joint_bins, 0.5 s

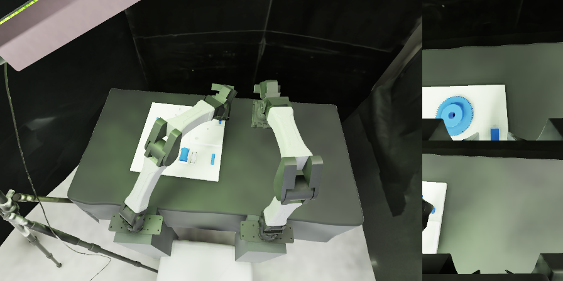R joints 7 95 85 -49 3 5, 378 -212 151, 50 0 -86, 0 -100 0, 32. L joints -35 136 117 -35 -19 -23, 489 -51 55, 65 -6 -75, -10 -100 0, 37. Camera -170 -43 932, 52 3 -86, 6 -100 1

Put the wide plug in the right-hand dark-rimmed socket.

128 128 128 128 128 128 110 128 130 122 135 129 126 118
